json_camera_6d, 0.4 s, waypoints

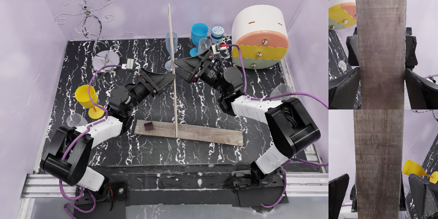R 48 -158 840, -80 -59 7, 1 11 99, 91. L 22 -110 833, 74 -67 9, 2 -11 -99, 69. Camera 962, -3 -47 -88
{"right": {"position": [0.048, -0.158, 0.840], "rotation": [0.597, -0.798, 0.080, 0.007, 0.105, 0.994], "gripper": 0.091}, "left": {"position": [0.022, -0.110, 0.833], "rotation": [-0.675, -0.734, 0.066, 0.020, -0.108, -0.994], "gripper": 0.069}}

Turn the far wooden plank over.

{"right": {"position": [0.176, -0.119, 0.825], "rotation": [0.547, -0.836, 0.050, 0.360, 0.288, 0.887], "gripper": 0.091}, "left": {"position": [0.020, -0.113, 0.840], "rotation": [-0.560, -0.827, -0.043, 0.086, -0.006, -0.996], "gripper": 0.050}}
